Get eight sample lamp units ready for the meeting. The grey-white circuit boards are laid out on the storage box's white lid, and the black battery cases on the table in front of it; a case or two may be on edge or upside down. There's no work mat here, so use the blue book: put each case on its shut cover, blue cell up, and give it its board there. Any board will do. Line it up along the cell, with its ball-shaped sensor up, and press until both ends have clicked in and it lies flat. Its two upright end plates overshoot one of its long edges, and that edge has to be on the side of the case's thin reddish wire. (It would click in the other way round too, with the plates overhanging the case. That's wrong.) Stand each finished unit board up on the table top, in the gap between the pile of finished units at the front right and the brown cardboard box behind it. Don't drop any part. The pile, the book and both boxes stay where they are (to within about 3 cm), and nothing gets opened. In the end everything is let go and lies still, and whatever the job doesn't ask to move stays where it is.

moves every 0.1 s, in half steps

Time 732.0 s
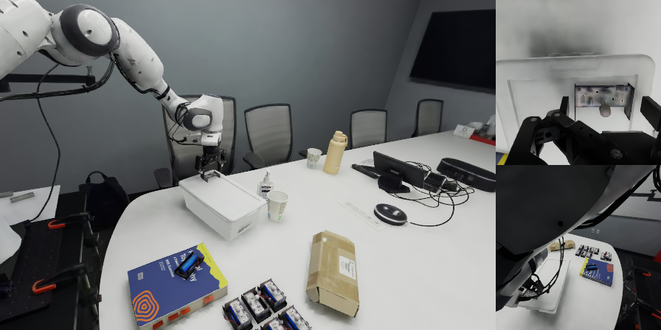C526 R470634484500600499570501572089e396505416

hold
hold
hold
hold
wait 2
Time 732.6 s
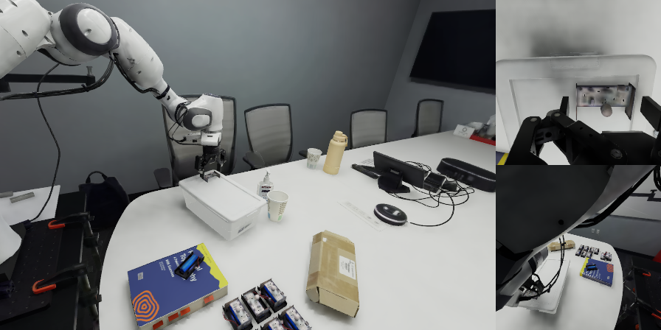C526 R470634484499600499570501572089e396505416

R500502500500500500460
R500500500500500500460
R502500501500500500460
R502500501500500500460
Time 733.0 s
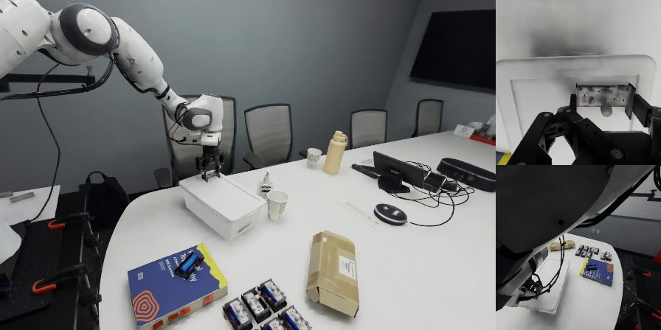C526 R470634484499600500570501572070e396505416

R501478496500500500460
R501456491500500500460
R499446466500498500460
R497442437498496499490
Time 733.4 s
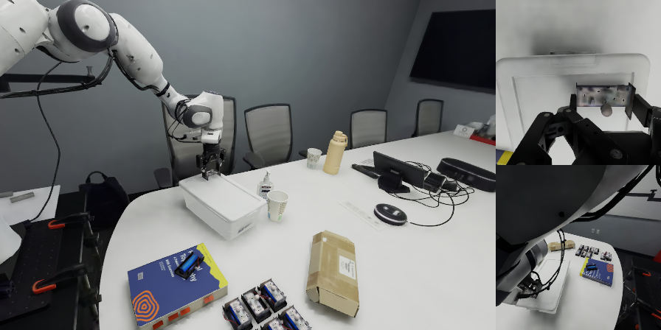C526 R470631484499600501569500572070e396503415

R496452410497494501490
R495464397498492499490
R494476392498490499490
R493484391498490499490
